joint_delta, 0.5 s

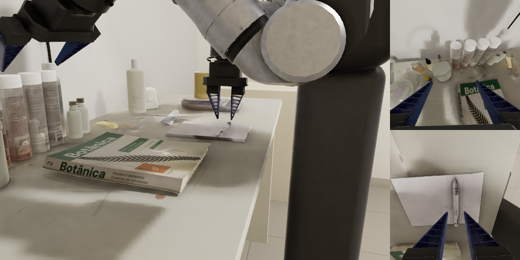R joints -17 -58 41 -133 -46 87 62, 196 -205 52, 0 0 -100, -100 1 0, 38. L joints -7 9 8 -138 16 84 91, 430 222 217, 79 -12 -61, -13 -99 3, 103. Camera 15 656 244, 29 -92 -26, -95 -30 0

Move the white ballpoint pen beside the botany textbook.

R504507510518512488491499
